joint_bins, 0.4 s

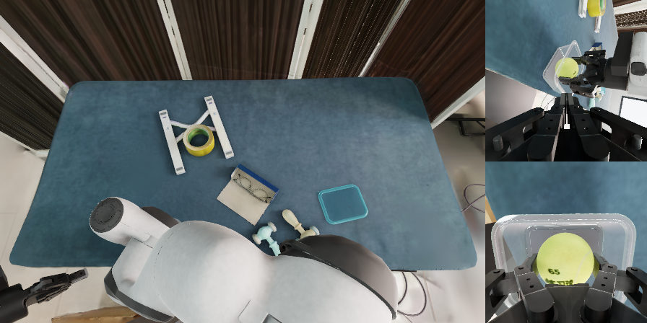R joints 43 28 15 -121 -12 147 -53, 301 237 43, -2 -1 -100, 96 -27 -2, 61. L joints 24 -13 52 -163 -34 109 18, 195 391 149, 46 -72 -53, 29 -44 85, 1. Camera 208 -24 870, 39 1 -92, 2 -100 0

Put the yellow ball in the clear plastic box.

128 128 128 128 128 128 127 230 128 128 128 128 128 128 128 1
